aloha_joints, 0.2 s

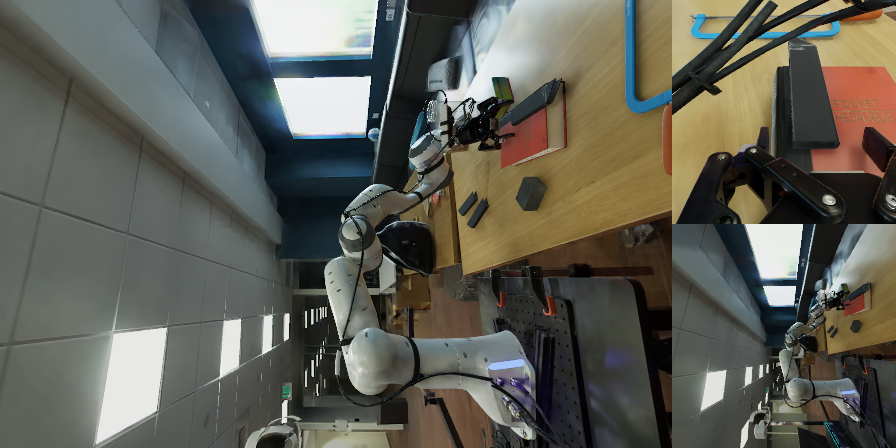R joints 29 75 -14 -64 -36 100 -42, 635 20 64, -13 -85 -51, -99 16 -2, 88. Camera 193 -828 516, 18 98 4, 0 4 -100
[0.501, 1.305, -0.251, -1.123, -0.628, 1.752, -0.735, 1.00]

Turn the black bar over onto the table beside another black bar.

[0.501, 1.305, -0.251, -1.123, -0.628, 1.754, -0.735, 0.54]
